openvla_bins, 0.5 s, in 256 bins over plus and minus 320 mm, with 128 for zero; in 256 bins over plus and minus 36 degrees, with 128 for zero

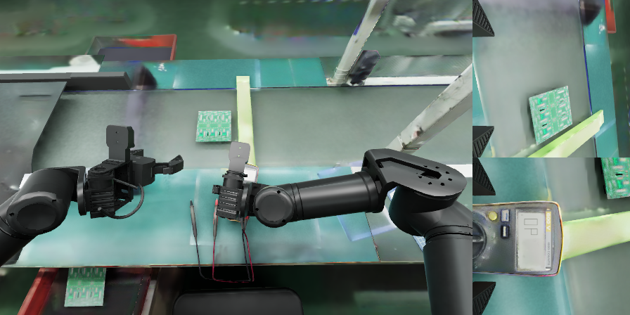R 15 114 722, 6 15 99, 99 15 -9, 106. L -218 -7 673, 13 -25 96, 98 15 -9, 107. Camera 717, 0 -50 -87

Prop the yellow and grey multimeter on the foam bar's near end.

128 126 124 129 127 128 255 128 128 128 128 128 128 255
